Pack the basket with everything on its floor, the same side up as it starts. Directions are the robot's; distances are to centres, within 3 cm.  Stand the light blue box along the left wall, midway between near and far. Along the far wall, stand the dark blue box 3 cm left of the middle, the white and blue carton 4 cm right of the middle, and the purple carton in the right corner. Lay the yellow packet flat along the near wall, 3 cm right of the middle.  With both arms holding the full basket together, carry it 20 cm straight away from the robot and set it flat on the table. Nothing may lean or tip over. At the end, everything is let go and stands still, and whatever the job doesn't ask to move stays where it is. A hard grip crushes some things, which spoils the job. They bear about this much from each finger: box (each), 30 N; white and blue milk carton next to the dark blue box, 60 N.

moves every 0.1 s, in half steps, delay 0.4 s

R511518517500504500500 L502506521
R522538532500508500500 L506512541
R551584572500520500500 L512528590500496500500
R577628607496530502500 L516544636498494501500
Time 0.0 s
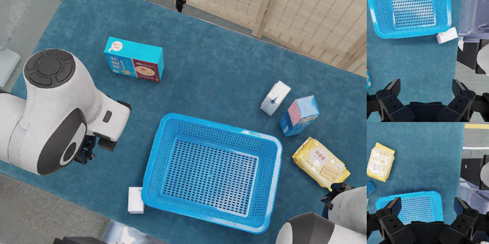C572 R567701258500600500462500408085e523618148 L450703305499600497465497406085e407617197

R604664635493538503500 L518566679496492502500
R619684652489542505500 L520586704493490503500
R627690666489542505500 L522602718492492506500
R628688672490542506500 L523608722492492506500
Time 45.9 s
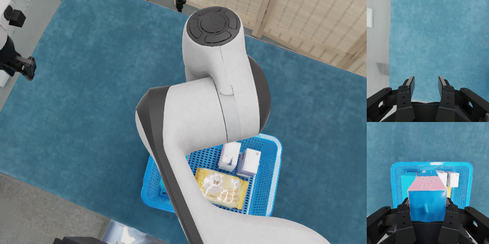C572 R512690314506600499597494475043e532611197 L398707346500600500597500476040e414609232

hold
R498504505
R498502505
R497502508
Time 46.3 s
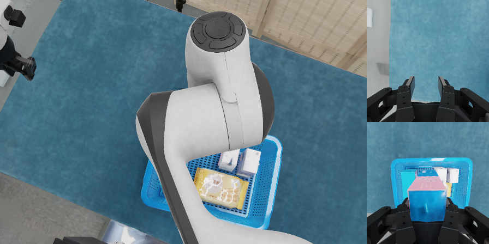C572 R512688311506600499596494473043e531610194 L398707346500600500597500476040e414609232

R497502508
R497502508
R499502507
R499502507
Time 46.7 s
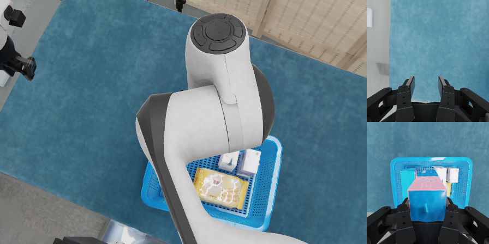C572 R512689311506600499597494474043e531610194 L398707346500600500597500476040e414609232

R499502507
R498520505
R496538502
R498582501
R499620498
R500650496
R501664493
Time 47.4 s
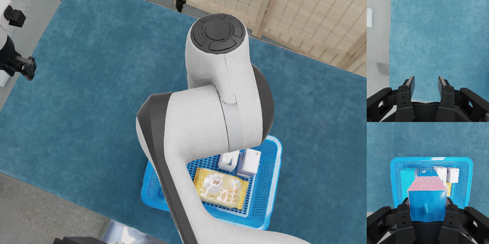C572 R512690311505600499597494475043e531610195 L398707346500600500597500476040e414609232

R503648492
R506626493
R507588497502502495500
R506558498503502492500
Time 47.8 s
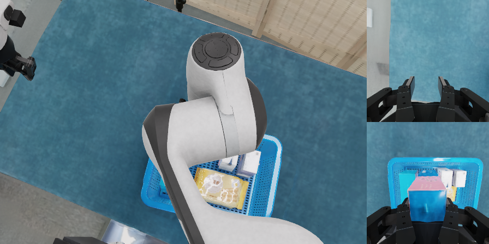C572 R511706312503600499597496476043e532611199 L398707346500600500597500476040e414609232

R506538500503502492500
R508530499503502492500
R506522498503502492500
R507518497503504492500
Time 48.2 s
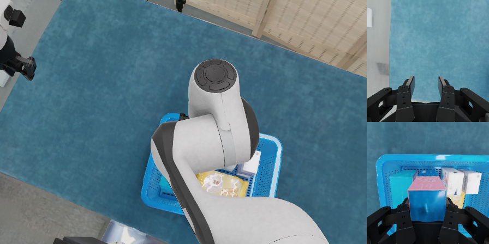C572 R511725311502600497597498476043e533613206 L398707346500600500597500476040e414609232

R507512497503504492500
R507508497503502492500
R507508497503502492500
R507508497503502492500
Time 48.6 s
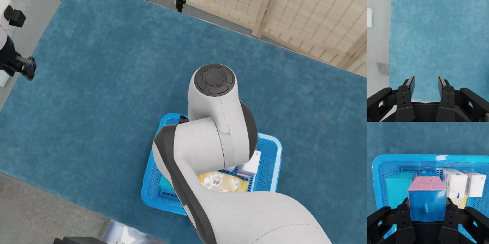C572 R511729311502600497597498476043e534613208 L398707346500600500597500476040e414609232

R505508496504502494527
R501506493502502495527
R501488493501500497526
R500466494499500498514
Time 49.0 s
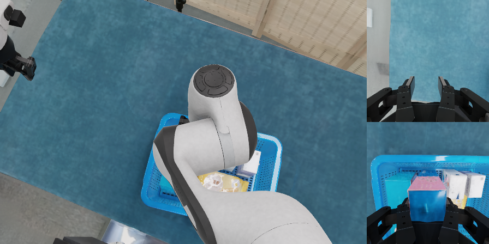C572 R512729312503600498597496476043e534614209 L398707346500600500597500476040e414609232

R497422499 L518506492499500498500
R497384497 L537512485498500494500
R514384488500500504500 L585528465497500488500
R528400478503500512500 L627542445494500481500
